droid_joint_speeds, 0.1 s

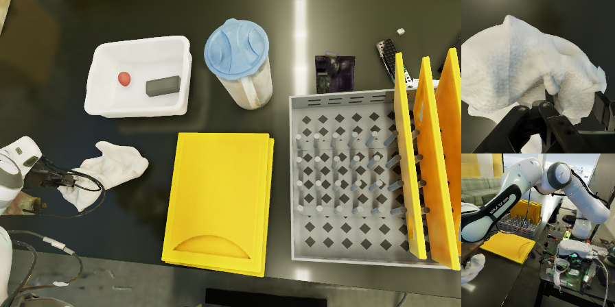R joints 21 54 28 -76 -28 124 51, 555 482 172, -1 -1 -100, -5 100 -1, 44. Camera 453 -195 906, 25 24 -94, 6 -97 -24

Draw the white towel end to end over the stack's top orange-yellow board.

[0.10, 0.09, -0.12, -0.35, -0.12, 0.43, 0.24, 0.91]
